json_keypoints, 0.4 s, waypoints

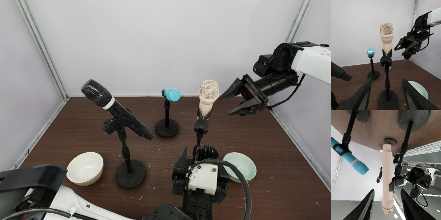R 321 -180 267, -19 90 -40, -91 -32 -28, 55. L 159 -75 246, 97 -20 11, -20 -98 -3, 64. Camera -86 8 581, 77 -1 -63, -1 -100 0
{"right": {"points": [344.4, -287.7, 314.9, 355.2, -168.4, 277.2, 287.5, -192.1, 256.6]}, "left": {"points": [41.9, -51.0, 232.9, 150.6, -115.7, 244.3, 167.0, -33.9, 247.1]}}

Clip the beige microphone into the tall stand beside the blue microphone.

{"done": true}
